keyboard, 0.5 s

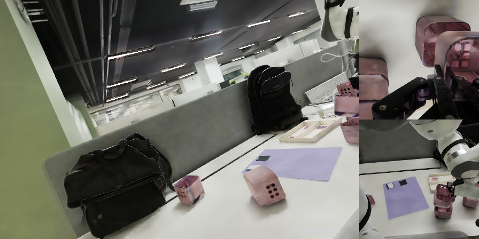R 696 226 714, -28 95 11, -94 -24 -26, 4. Camera 399, -3 7 100, 93 36 0

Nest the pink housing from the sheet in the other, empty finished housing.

> d1 x4
